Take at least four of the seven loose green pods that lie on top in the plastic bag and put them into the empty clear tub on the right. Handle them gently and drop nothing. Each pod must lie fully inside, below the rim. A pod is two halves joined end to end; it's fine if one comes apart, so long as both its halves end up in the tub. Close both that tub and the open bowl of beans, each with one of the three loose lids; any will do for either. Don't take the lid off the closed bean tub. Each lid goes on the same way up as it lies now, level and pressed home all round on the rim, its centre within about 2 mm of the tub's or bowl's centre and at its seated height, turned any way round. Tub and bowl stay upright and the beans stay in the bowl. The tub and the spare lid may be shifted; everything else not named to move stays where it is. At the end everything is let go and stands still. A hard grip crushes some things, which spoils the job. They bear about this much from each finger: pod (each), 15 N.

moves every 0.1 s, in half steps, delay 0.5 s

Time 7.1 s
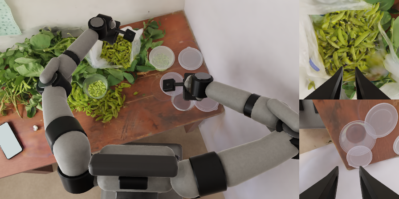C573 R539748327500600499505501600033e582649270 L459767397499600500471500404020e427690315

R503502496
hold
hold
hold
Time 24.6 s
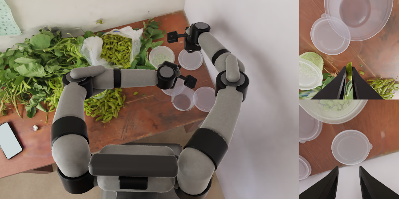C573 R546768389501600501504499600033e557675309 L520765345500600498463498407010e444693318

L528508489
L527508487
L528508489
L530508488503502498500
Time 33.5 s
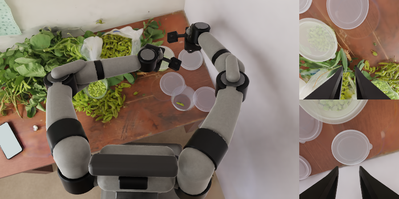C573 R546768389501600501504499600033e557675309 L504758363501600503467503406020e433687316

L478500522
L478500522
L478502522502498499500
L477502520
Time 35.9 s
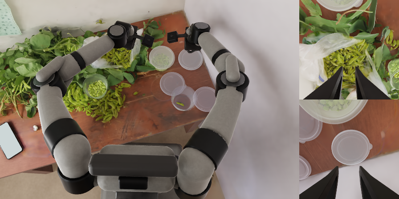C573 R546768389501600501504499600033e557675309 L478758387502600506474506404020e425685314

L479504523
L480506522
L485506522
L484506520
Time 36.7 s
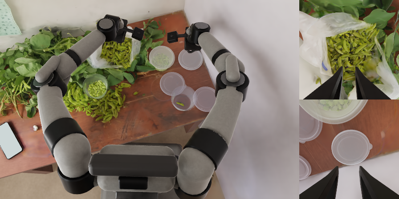C573 R546768389501600501504499600033e557675309 L468759395501600507476507403020e425686314

L489506517
L491504517
L492504514
L496504509
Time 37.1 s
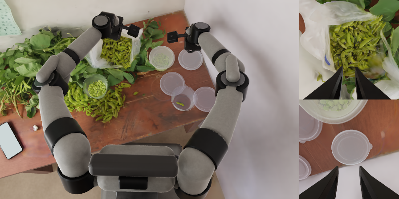C573 R546768389501600501504499600033e557675309 L463760399501600507478507403020e425687315

L498510505
L502516503
L503518505
L503516505
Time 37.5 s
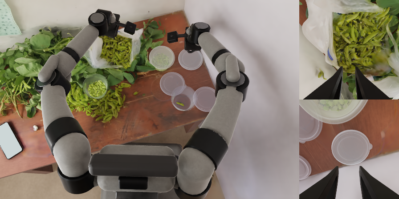C573 R546768389501600501504499600033e557675309 L460760402502600507478507403020e427687315

L503512505
L504510507
L504512507
L504512507
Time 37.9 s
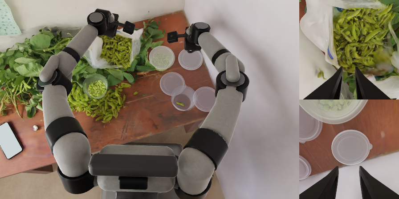C573 R546768389501600501504499600033e557675309 L459762403501600507478507403020e428688316

L504512507
L504512507
L504512507
L504512507
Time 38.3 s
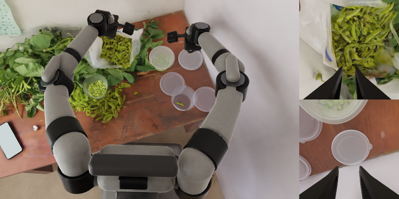C573 R546768389501600501504499600033e557675309 L458764403501600506478506403020e429689316

L504512507
L504510507
L505508504
L505504504
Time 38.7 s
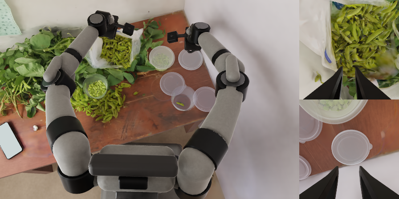C573 R546768389501600501504499600033e557675309 L458766403501600506478506403020e430690317

L505504504
L505502504
L505502504
L505502504
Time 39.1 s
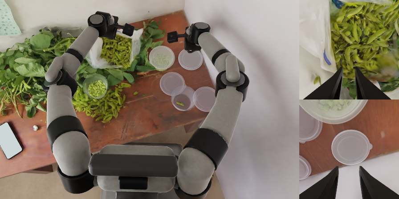C573 R546768389501600501504499600033e557675309 L458768404501600506478506403020e431691317

L504502503
hold
hold
hold
hold
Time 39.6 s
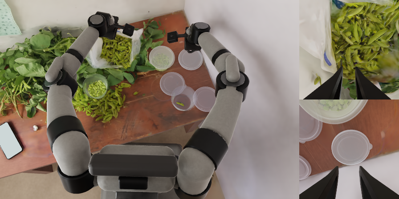C573 R546768389501600501504499600033e557675309 L458768404501600507478507403020e431691317

L501512502501498502500
L501524502
L504534500
L502524499
L504522500
L504524503
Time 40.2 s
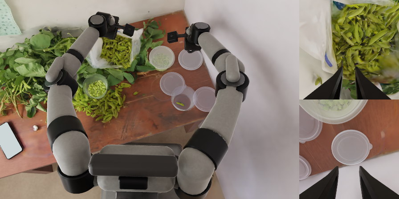C573 R546768389501600501504499600033e557675309 L458768405501600507478508403020e432692317

L503520501
L503516498
L501512502
L501510502
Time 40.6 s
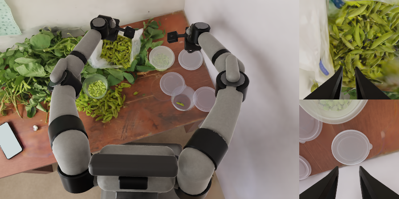C573 R546768389501600501504499600033e557675309 L458773405501600508478507403020e434694317

L502510499
L502506499499500498489
L503502501502500499489
L500500500500500500494
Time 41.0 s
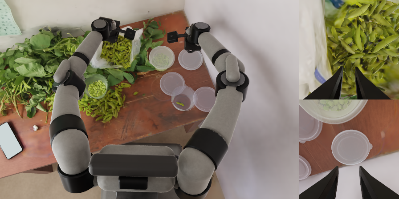C573 R546768389501600501504499600033e557675309 L458777405501600508478508403020e436695318

hold
hold
hold
L501492497
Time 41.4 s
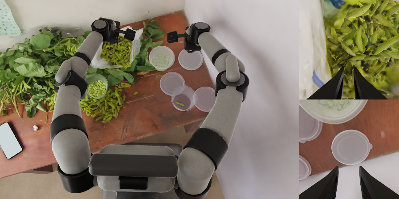C573 R546768389501600501504499600033e557675309 L459778405501600508478508403013e438696318

L499484498
L500476496
L494472494498500501500
L494466494498502501500
L496464493498502501500
L496468493497502502500
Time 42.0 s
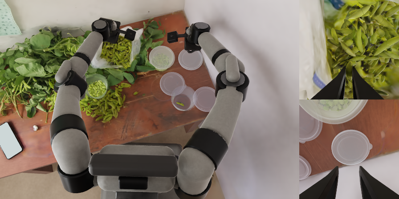C573 R546768389501600501504499600033e557675309 L459778405502600508478508403010e437696318

L500472488497506502500
L506476485497510502500
L509476483497510502500
L507476484497510502500
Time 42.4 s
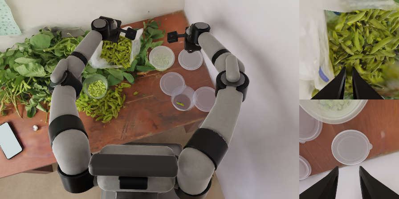C573 R546768389501600501504499600033e557675309 L460774404503600508476508403010e434694317

L509474483497510502500
L508478486495510503500
L502488492497506502500
L498494497
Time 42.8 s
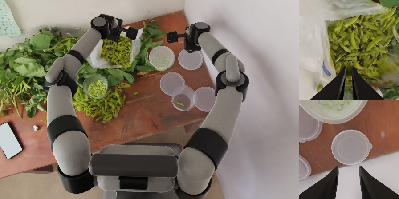C573 R546768389501600501504499600033e557675309 L462769402502600507471507405010e431692316

L498498497
L498500497
L497500495
L498500497
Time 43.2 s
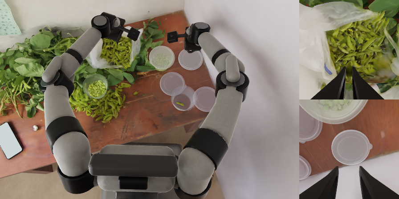C573 R546768389501600501504499600033e557675309 L464765400502600505465505407010e429690316

L498500497
hold
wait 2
L507496492
L516492484
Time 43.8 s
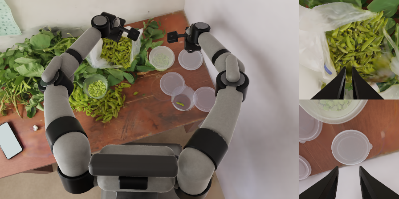C573 R546768389501600501504499600033e557675309 L464765399502600505464505407010e428689316

L522492481
L521492484
L518492483
L520492482
L520492482
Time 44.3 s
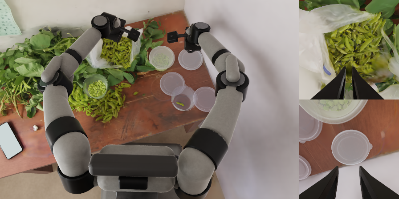C573 R546768389501600501504499600033e557675309 L465764398502600504463504407010e428689316

L517492481498500501500
L517492481
L520492482
L522494481
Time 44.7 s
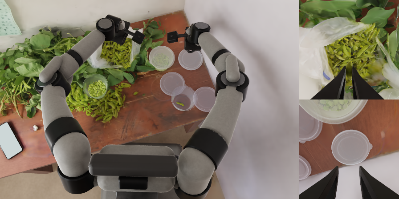C573 R546768389501600501504499600033e557675309 L470763394502600504463505407010e426688315

L522494481
L520494482
L520494482500500500500
L520494482
